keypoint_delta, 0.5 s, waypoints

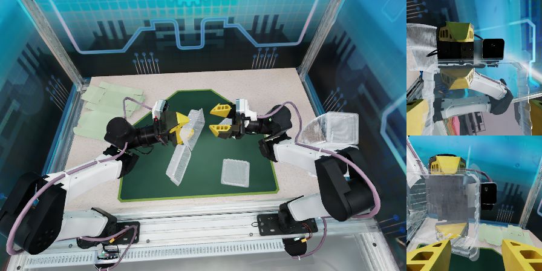R 31 540 398, -99 -14 3, 6 -21 98, 42. L -45 533 367, 98 -14 16, -11 -97 -20, 82. Camera 824, 0 85 53, 100 0 0

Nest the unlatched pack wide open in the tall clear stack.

R466495502500499504500500495 L500501500501513502498485497
